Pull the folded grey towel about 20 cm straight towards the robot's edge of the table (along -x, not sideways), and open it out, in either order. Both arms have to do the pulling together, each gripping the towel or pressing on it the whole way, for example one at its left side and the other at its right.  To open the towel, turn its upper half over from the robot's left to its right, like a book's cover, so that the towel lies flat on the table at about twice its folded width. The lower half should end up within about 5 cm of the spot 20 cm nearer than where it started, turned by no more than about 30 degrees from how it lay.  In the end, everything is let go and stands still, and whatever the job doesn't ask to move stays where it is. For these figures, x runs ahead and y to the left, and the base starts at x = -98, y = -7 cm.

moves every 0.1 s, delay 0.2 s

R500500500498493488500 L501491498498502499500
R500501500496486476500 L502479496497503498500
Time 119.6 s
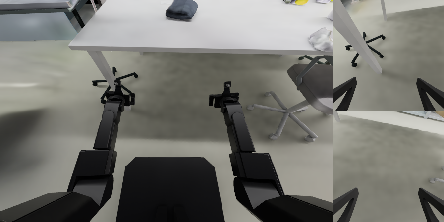C561 R579627351514551585598482495099e582605233 L435628354491551585599516501100e429606235

R501501500494478465500 L499466497499504499490
R504499501493474458500 L497463498500504500491
R503497502493473456500 L496464498500503500491
R501492506495473456500 L498463499499503499500
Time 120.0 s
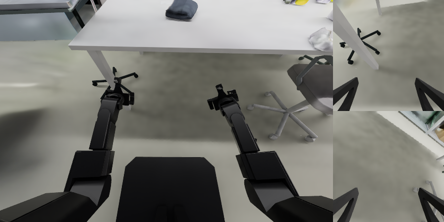C561 R578630349514553584577441525099e593600235 L437623351498559581599514493089e427605236

R499491506495473459500 L498461500500503498492
R500492505495475460500 L497459501501503499495
R495480503499479473500 L497462500500504499493
R488468501502482487500 L498462500500504499495
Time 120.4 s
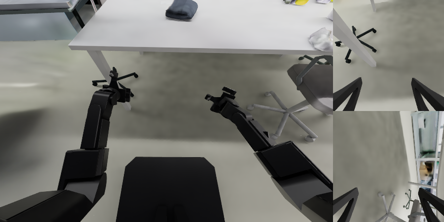C561 R579630350515553584514415551099e609590242 L438613348504565576599510487079e423604237

R486460499504484490491 L496462500500503500493
R487460499505484488491 L499462499500503499495
R486459500505483489491 L498463499500503499493
R486461499504483489495 L499463499500504498495
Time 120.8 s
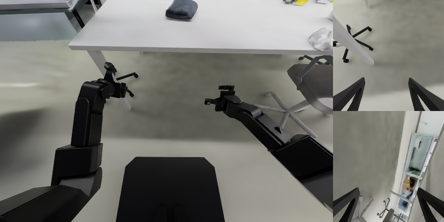C561 R574619348502550587487414550090e618580246 L439603346510570571598507480070e420602241

R488460499504484489492 L497464499500504499493
R487461498504484489495 L497464499500503499495
R487460498504484488493 L499465498500503499493e477484515
R487461497503485489495 L501464499500503500495e472480516
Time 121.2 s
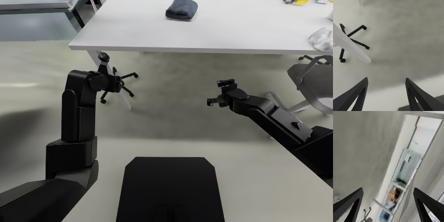C561 R568606347489548587464416541081e625571250 L440594344517573566596503473060e415598246

R487458500504485488492 L501467498499504503492
R487459500503486487495 L507466500500504500495
R486457501502487487495 L509468501500504500493e478478520
R485456502502488486500 L508468501500504500495e461463520
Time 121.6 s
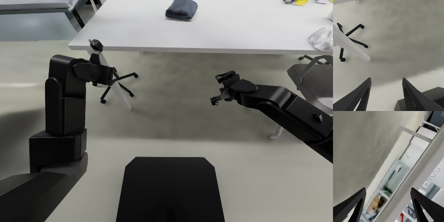C561 R562593346478550584443424531071e629561257 L440583343519576562595501469049e407591253

R485454504502489485496 L503469500499503504492
R484453504501489485500 L506469501499503504494
R480452506500490485500 L513471502499504502492e470454524
R478452506499490485500 L509471502500503504495
